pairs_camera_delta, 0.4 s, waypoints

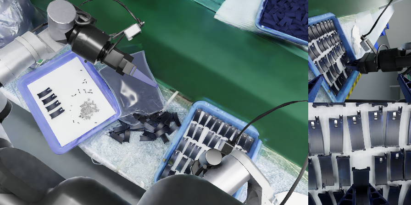R 166 240 815, 6 22 97, 84 52 -17, 17. L -3 -53 695, 86 48 15, 10 13 -99, 102. Camera 898, 0 -34 -94

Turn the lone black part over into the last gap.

R: position x=+5 y=+7 z=+15 rotation rx=-0.6 ry=+0.9 rz=-0.4 grip=-7 | L: position x=+0 y=+0 z=+1 rotation rx=-0.1 ry=+0.2 rz=-0.4 grip=+1
